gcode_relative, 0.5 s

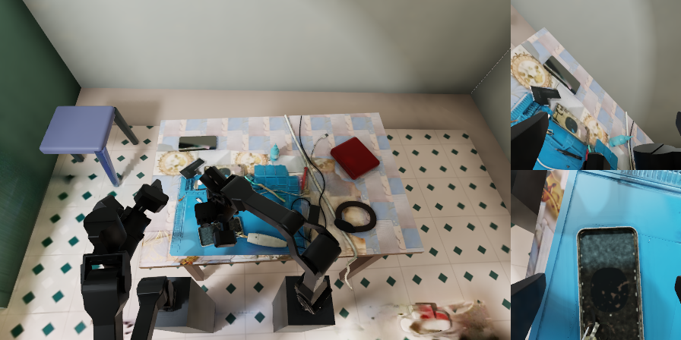R 205 73 97, -8 39 -92, 98 20 0, 86. L 206 207 323, 93 -9 -35, 22 -63 75, 86. Camera -113 -45 979, 50 -1 -86, -1 -100 1

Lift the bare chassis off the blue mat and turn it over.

T1 G91 G1 X-1.0 Y4.2 Z-12.3 A-0.4 B0.8 C2.6 S86.0
T2 G91 G1 X-2.2 Y0.6 Z1.1 A-0.1 B-0.5 C0.3 S86.0
